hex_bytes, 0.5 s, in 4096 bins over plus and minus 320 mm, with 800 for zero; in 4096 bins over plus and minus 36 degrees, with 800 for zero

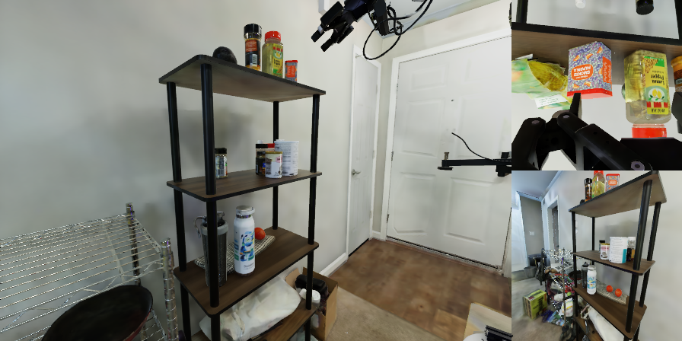R 201 -297 721, -67 56 49, -59 0 -81, 84. Camera 504, 0 16 99, 100 0 0

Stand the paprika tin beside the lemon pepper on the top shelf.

done
